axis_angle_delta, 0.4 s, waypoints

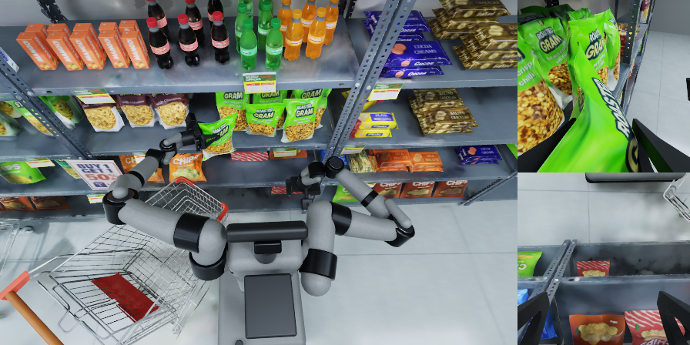R 304 -177 -16, -1 3 -100, 1 100 3, 89. L 494 158 176, 31 -94 -12, -95 -32 4, 46. Camera -186 31 1043, 49 -3 -87, -5 -100 1

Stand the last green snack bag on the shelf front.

left position: 1.3 -0.5 0.2; rotation: -0.56 -0.44 0.71 1.2; gripper: 4.2
